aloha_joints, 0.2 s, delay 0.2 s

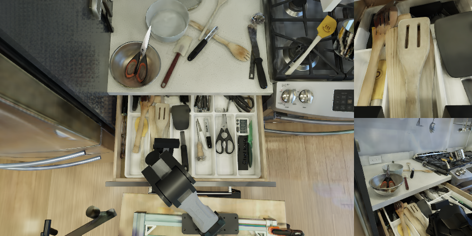R joints 42 129 25 61 26 36, 285 189 -102, 79 12 -61, 0 -98 -20, 17. Camera 149 123 1022, 23 0 -97, 0 -100 1
[0.735, 2.246, 0.439, 1.068, 0.450, 0.635, 0.23]

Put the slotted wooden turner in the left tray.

[0.735, 2.246, 0.439, 1.068, 0.450, 0.635, 0.44]
